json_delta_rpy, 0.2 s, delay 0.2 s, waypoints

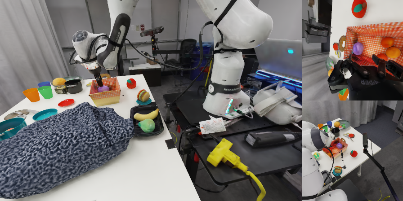R 590 -413 122, 0 -58 -81, -22 79 -57, 80. Camera 412 474 418, -16 -86 -48, -98 20 -3

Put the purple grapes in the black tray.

{"arm": {"position": {"x": -0.9, "y": -2.1, "z": -2.6}, "rotation": {"roll": 0.2, "pitch": 0.2, "yaw": -0.3}}}
